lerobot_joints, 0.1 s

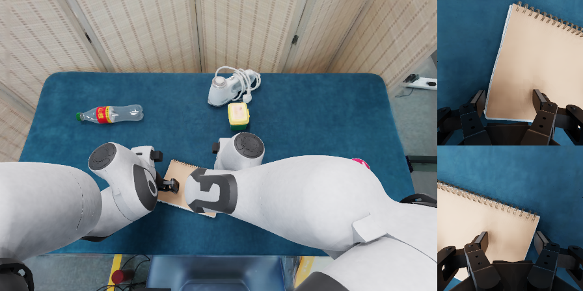R joints 11 22 15 -140 24 165 -45, 436 -17 25, -1 22 -98, 3 -98 -22, 62. L joints -7 14 -7 -151 -43 164 -18, 405 155 26, 1 -22 -97, 4 -97 22, 62. Camera 217 -29 850, 40 1 -92, 3 -100 0
{"right_j1.pos": 11.0, "right_j2.pos": 22.3, "right_j3.pos": 15.3, "right_j4.pos": -140.1, "right_j5.pos": 23.6, "right_j6.pos": 165.4, "right_j7.pos": -44.7, "right_grip.pos": 73, "left_j1.pos": -6.5, "left_j2.pos": 14.2, "left_j3.pos": -7.1, "left_j4.pos": -150.8, "left_j5.pos": -43.3, "left_j6.pos": 164.3, "left_j7.pos": -18.5, "left_grip.pos": 73}

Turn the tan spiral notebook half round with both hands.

{"right_j1.pos": 8.2, "right_j2.pos": 22.0, "right_j3.pos": 15.4, "right_j4.pos": -139.8, "right_j5.pos": 23.6, "right_j6.pos": 164.1, "right_j7.pos": -47.3, "right_grip.pos": 73, "left_j1.pos": -9.1, "left_j2.pos": 13.4, "left_j3.pos": -10.0, "left_j4.pos": -152.5, "left_j5.pos": -46.2, "left_j6.pos": 166.2, "left_j7.pos": -21.0, "left_grip.pos": 74}
